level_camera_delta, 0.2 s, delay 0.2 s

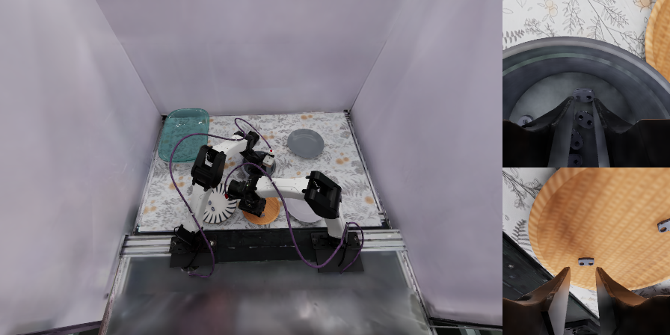R 16 906 304, -3 100 1, 39 0 92, 27. L 44 915 505, 66 65 -38, -48 -3 -88, 20. Camera 941, -2 86 51, 100 2 0

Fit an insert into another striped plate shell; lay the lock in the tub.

R499502502500500501499 L500497501501500500513
